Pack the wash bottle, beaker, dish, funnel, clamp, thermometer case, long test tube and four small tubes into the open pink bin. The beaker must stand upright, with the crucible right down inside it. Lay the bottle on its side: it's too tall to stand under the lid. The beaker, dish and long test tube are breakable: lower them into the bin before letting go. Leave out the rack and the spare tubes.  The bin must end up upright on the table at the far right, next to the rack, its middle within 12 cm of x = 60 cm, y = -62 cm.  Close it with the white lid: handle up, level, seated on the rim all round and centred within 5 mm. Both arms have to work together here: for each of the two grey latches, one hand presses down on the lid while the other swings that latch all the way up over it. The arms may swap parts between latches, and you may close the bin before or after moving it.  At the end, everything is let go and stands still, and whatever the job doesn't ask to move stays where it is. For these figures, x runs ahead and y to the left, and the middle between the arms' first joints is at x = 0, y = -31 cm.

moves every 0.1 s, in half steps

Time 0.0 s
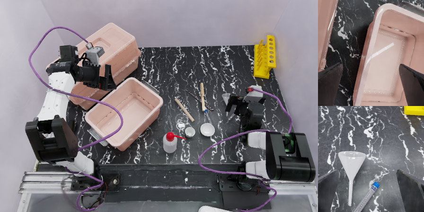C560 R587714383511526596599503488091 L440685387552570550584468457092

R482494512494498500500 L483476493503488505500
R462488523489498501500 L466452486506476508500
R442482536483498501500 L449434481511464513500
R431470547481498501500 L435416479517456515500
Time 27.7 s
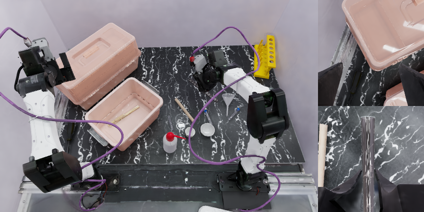C560 R542714399462583541573500568018 L396662381473559576594499534092

R499488502
R497484510
R496482513506500502500
R496482513508500502500
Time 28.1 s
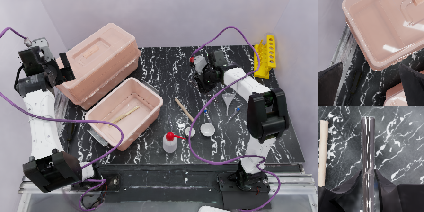C560 R542714398462584540573501568018 L396662381473559576594499534092

R497484512506500502500
R498490508
R498490508
R498494506
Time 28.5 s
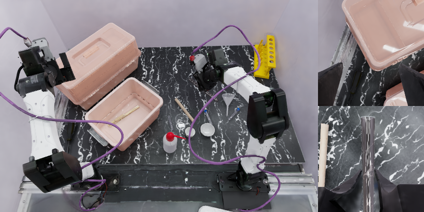C560 R542712399462583541573500568018 L396662381473559576594499534092

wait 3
R478476498502492501500
R457452496502484499500
R422428490503470497500
R396422479502456494500
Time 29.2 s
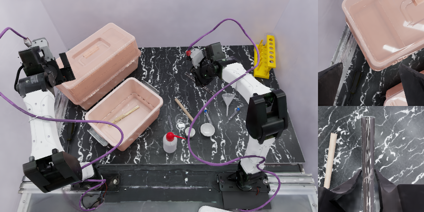C560 R535702401458580544568496573018 L396662381473559576594499534092

R395446466498452493500
R408478457491454489500
R426512454483458487500
R430522453483460485500
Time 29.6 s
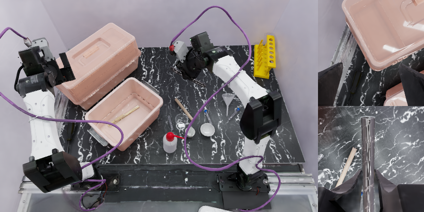C560 R519689399451578539552490585018 L396662381473559576594499534092

R426516452485460487500
R426510454489460488500
R422506453491458489500
R422510451493458490500
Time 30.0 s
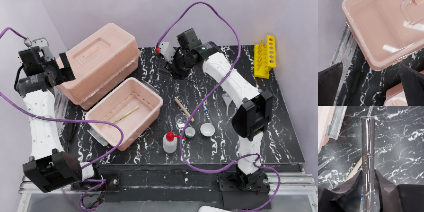C560 R507683395447578531535487593018 L396662381473559576594499534092

R429516451491460489500
R428520446493458490500
R429520444493458488500
R434524446493460488500
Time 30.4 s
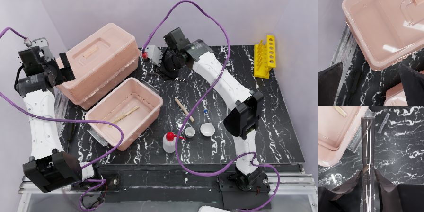C560 R495678389443578524518483597018 L396662381473559576594499534092

R432528441495460488500
R431532437497458489500
R440536441497462489500
R435538438498460491500
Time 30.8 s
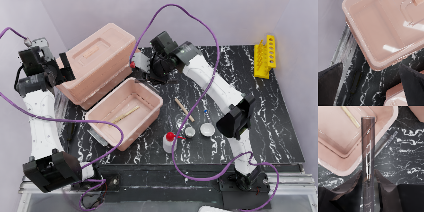C560 R485676381441579517500478598018 L396662381473559576594499534092

R433542437500458492500
R441544444500462492500
R435554442502460492500
R433564443504460495500
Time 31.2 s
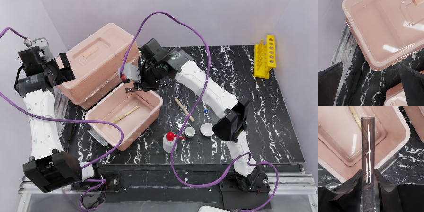C560 R476677373439578511483474595018 L396662381473559576594499534092

R437568451504462495500
R435586459504462495500
R432590468503464497500
R429604473502464499500
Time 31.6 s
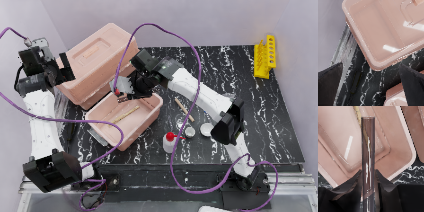C560 R468682367437578505468469590018 L396662381473559576594499534092

R433624481501464496500
R438636482499466496500
R444638486499466496500
R457610490499474498500
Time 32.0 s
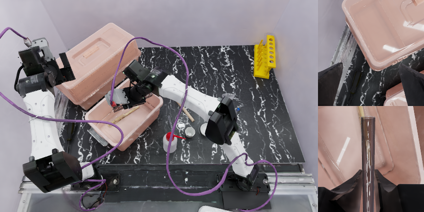C560 R460695366438578498456467584018 L396662381473559576594499534092

R462610489497476497500
R464614488497476497500
R465622486495476495500
R467640484492476491500
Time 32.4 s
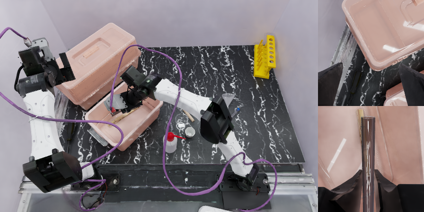C560 R456704367437578495450465579018 L396662381473559576594499534092

R469642483491476489500
R476626483490478491500
R478608483492482491500
R480584484493484496500
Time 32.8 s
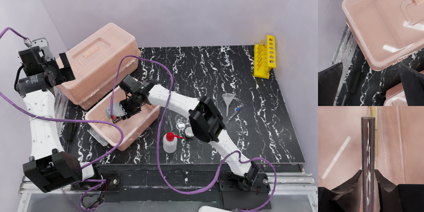C560 R453720367442581490443469576018 L396662381473559576594499534092

R477568485494486498500
R480560484494488498500
R486562484494490498500
R491562481492490498500
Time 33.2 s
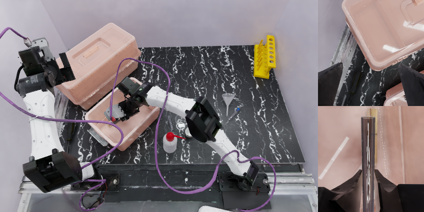C560 R451723368441580489442467575018 L396662381473559576594499534092

R495562480492492498500
R498568479491492495500
R503578476490492493500
R505580474488492490500
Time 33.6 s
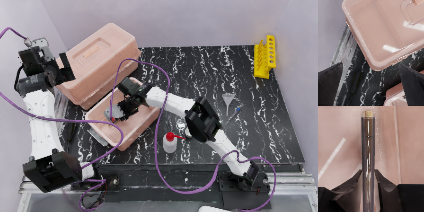C560 R450723368439579490442465574018 L396662381473559576594499534092

R508578473488492490500
R510574474488494490500
R508568473488494490500
R508564473488494492500
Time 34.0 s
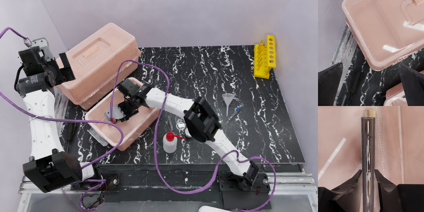C560 R450725368440579490442465574018 L396662381473559576594499534092

R508560473488494492500
R508560473488494492500
R509556476490494491500
R507542481491496493500
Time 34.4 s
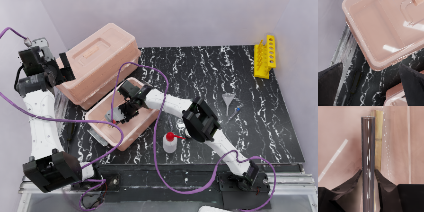C560 R449728367440579487441467573018 L396662381473559576594499534092

R509532484493496494500
R511534482494498492500
R513534483492498491500
R513532483493500490500
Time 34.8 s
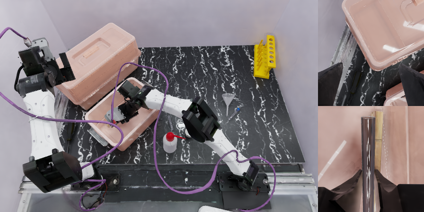C560 R449728367439578487440466573018 L396662381473559576594499534092

R515530483493500490500
R515532483493500490500
R520514481493500490500
R524496476493500490500
R524496476493500490500
R523496477493500490500
R521496479493500490500
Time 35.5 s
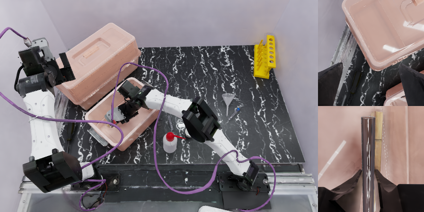C560 R449728367439578487440465572018 L396662381473559576594499534092

R521496477493500490500
R521504479493500490500
R520510481493500490500
R518514480493500490500
R518520480493500490500
R518524482493500490500
R518530482493500490500
R518530482493500490500
R518532480493500490500
R520530481493500490500
R521530479491500489500
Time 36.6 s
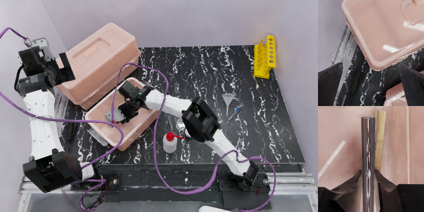C560 R448729367439578487440465572018 L396662381473559576594499534092

R520526481491500487500
R520524481491502489500
R518522480493502490500
R518522480493502490500
